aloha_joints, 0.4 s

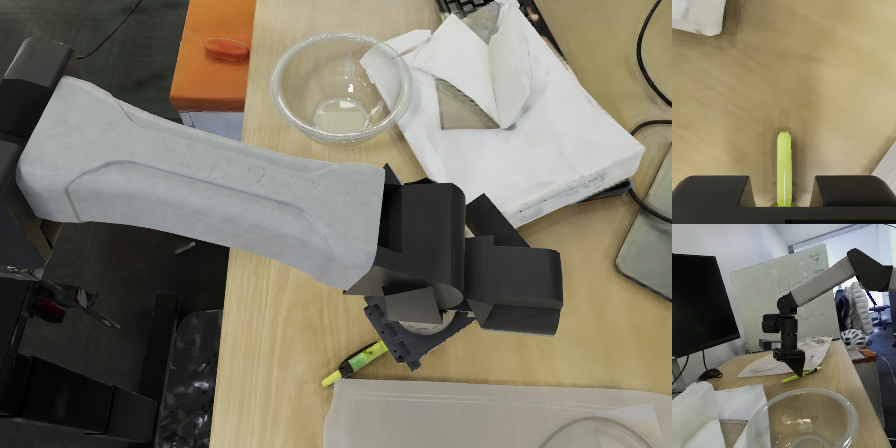R joints -12 163 146 -63 -10 -39, 524 -110 15, 22 14 -97, 46 -89 -3, 9. Camera 451 -234 542, 4 45 -89, 100 -7 0
[-0.214, 2.843, 2.553, -1.095, -0.182, -0.676, 0.12]

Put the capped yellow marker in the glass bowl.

[-0.168, 2.568, 2.339, -1.056, -0.235, -0.614, 0.00]
